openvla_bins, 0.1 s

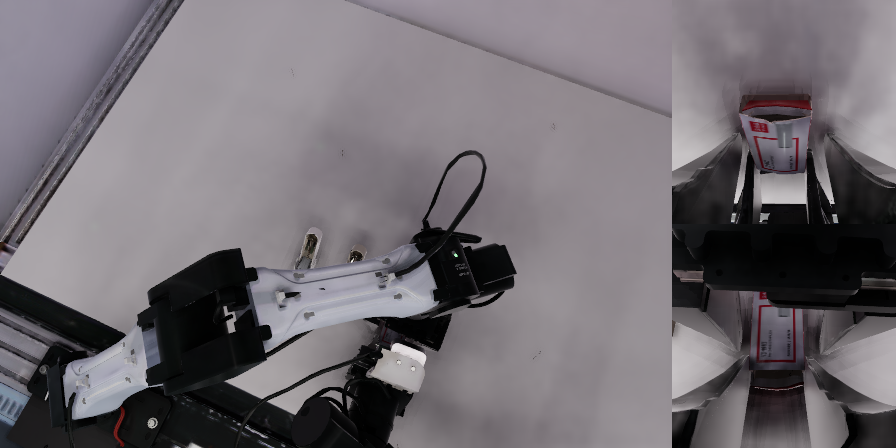R 77 180 720, 34 -71 61, 93 34 -12, 37. L 91 154 735, -2 29 96, 92 39 -10, 56. Camera 759, 1 -31 -95

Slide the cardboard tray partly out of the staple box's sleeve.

128 128 128 128 128 128 89 128 128 128 127 127 128 153
